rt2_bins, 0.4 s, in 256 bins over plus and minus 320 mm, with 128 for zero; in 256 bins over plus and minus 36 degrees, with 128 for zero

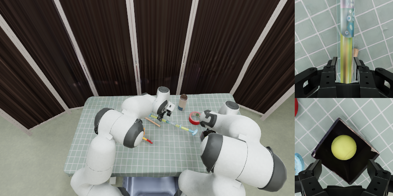R 375 -433 155, 0 0 -100, -66 -75 0, 70. L 538 -82 94, -2 1 -100, -91 42 2, 25. Camera -116 -9 1147, 63 3 -77, 1 -100 -3

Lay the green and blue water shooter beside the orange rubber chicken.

0 128 128 128 128 128 128 44 112 137 134 129 131 142 255
